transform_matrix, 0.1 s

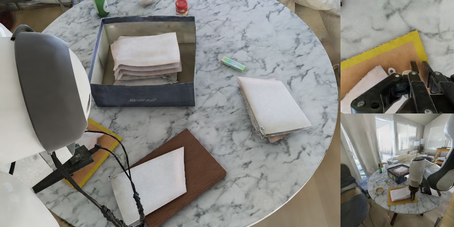R 355 180 27, 0 0 -100, -56 83 0, 14. Camera -10 -192 869, 55 10 -83, 5 -99 -9
matrix: -0.831 -0.556 -0.003 0.355 -0.556 0.831 0.002 0.180 0.001 0.003 -1.000 0.027; gripper: 0.014

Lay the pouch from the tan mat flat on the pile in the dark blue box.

gripper: 0.013
